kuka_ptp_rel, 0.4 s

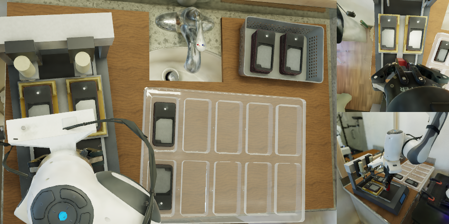R joints -25 13 54 -147 -39 159 -130, 395 266 110, 15 4 -99, 21 -98 0, 27. Camera 435 236 868, 8 -23 -97, 6 -97 23

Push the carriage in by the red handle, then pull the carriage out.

PTP_REL {A1 3.08, A2 2.37, A3 -4.15, A4 2.97, A5 -5.19, A6 0.57, A7 3.13}
GRIP(0.0)
